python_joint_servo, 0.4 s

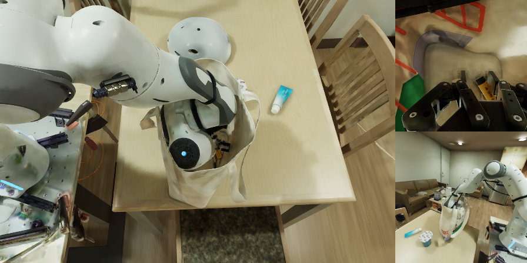R joints -11 43 18 -120 83 164 28, 553 100 20, 25 48 -85, 94 -32 10, 40. Camera 491 -294 876, 1 45 -89, 100 -3 0
arm.servo_j([-0.192, 0.753, 0.311, -2.098, 1.454, 2.854, 0.485])
arm.gripper.move(0.040)

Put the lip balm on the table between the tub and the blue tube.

arm.servo_j([-0.192, 0.751, 0.313, -2.102, 1.454, 2.865, 0.489])
arm.gripper.move(0.041)
